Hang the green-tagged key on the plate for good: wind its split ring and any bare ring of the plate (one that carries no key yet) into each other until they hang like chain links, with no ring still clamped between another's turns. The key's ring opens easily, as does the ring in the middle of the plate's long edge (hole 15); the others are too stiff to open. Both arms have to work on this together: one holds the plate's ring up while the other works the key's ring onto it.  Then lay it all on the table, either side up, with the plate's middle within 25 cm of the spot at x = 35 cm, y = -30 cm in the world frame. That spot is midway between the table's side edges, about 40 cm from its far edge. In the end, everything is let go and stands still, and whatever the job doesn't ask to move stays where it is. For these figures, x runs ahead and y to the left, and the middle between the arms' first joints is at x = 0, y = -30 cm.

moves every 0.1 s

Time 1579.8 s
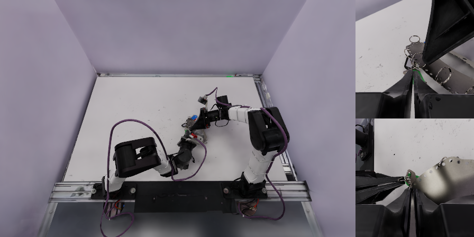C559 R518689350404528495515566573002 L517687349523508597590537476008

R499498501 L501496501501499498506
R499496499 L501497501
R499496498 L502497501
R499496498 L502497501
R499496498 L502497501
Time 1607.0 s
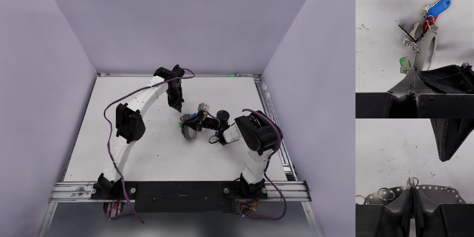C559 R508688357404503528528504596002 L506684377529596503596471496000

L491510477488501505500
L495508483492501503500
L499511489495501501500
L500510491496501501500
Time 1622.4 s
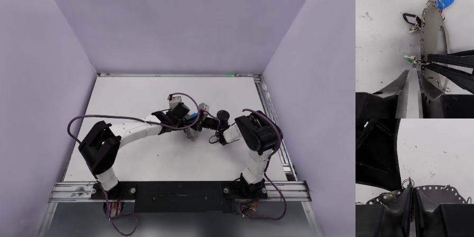C559 R508688357404503528528504596002 L506689360523579557597479490014

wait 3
L501500500
L501500501
L501499502
L502499503
L501499503
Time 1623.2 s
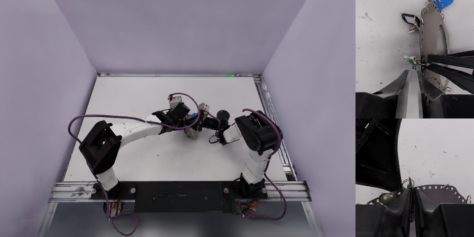C559 R508688357404503528529504596002 L507689361523579557597479490014

L501499502
hold
hold
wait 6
L500498500500500499495
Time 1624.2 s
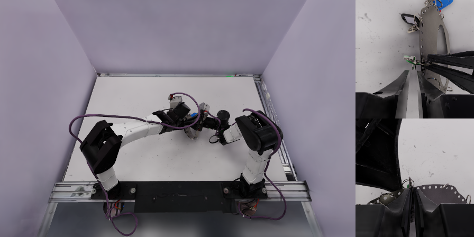C559 R509688357404503529529504596002 L507689361523579557597479490013

L500498500500500499495
L500498501
L499499501
L499499503
L499499504
L499499504
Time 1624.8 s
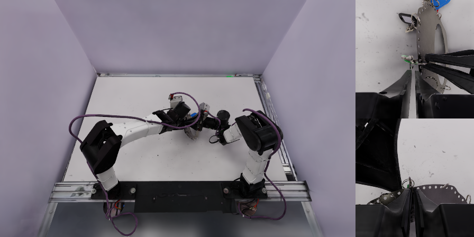C559 R509688357404503529529504596002 L507688361524579556597478489008

L499499504
L499499504
L499499504
L499499504
L499500503
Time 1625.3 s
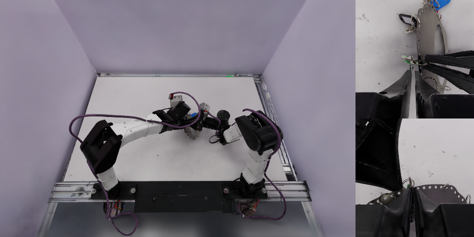C559 R509688357404503529529504596002 L507688361524579556597478490008

L499500502
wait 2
L499501501
L498501501
L498501500500500500505
L497502500500500500505
L498502499
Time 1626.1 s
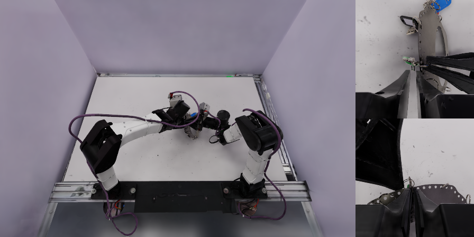C559 R509688358404503529530504595002 L507688362524579557597478490012

L499502498
L499502498
L499502498
L499502498
L499502498
L499502498
L499502498
L499501498
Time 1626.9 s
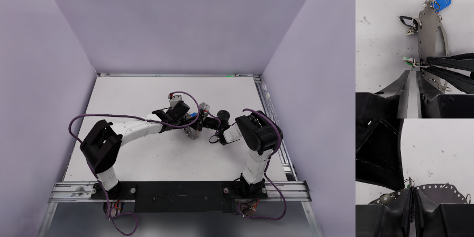C559 R509688357404503529530504595002 L507688362524579557597478490012

L499500498
L499500498
L499500498
L499500498
L499500498499500501495
L499500498499500501495
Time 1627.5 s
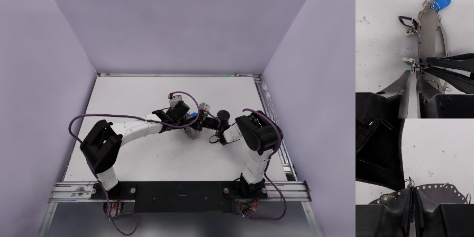C559 R509688357404503529529504596002 L507689362524579557597478490008

L498500498499500501495
L498500499500500501495
L498500499500500501495
L497500499
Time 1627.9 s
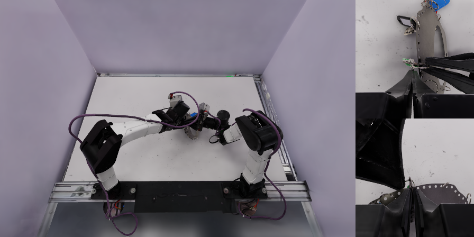C559 R508688357404503528528504596002 L507689362525579556597477489002

L497500500
L497500500
L497500500500500501506
L497500500
L497500500
L498500499
L498500499
L498500499
L498500499
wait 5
L499500499505498501500
L499500499511497501500
L499500499516495500500
L499500502519493500500
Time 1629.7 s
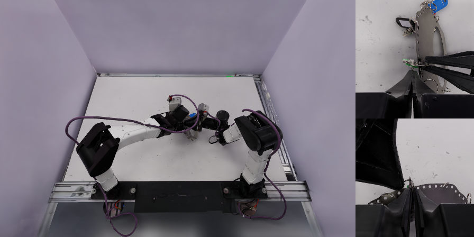C559 R508688356404503526526504596002 L506688360524574563597479488002

R501500503 L501499504520492499500
R502500503 L501500505520492499500
R502500503 L501499506515494499500
R502499503 L501499506510496499500
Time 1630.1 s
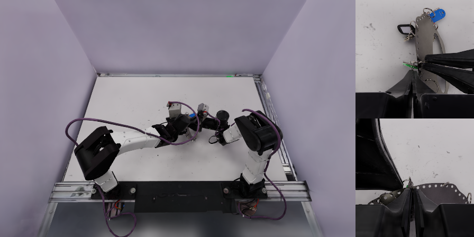C559 R508688356404503526526504596002 L506688359520562576598481490002

R501499503 L501499506505497499500
R501499503 L501499505503498499500
R501499502 L501499505503498499500
L501500504502498499500
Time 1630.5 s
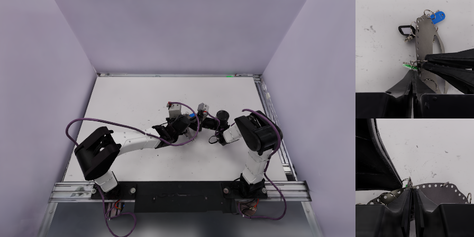C559 R508688356404503528528504596002 L506688360520561577598480490002

L501500504
L501500504
L500501503
L500501503
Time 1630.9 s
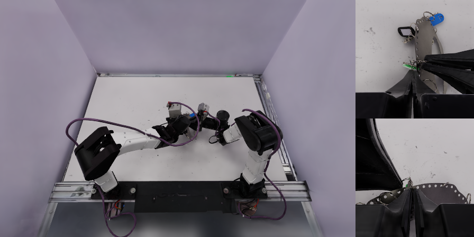C559 R508688357404503528528504596002 L506687360520559578597480490002

L501502502
L501502501
L501502500
L501502500
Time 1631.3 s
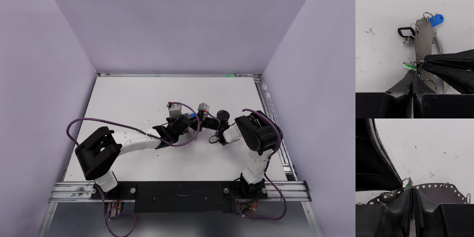C559 R508688357404503528528503596002 L507687360520559578598480490002

L501502500
L501502500
hold
hold
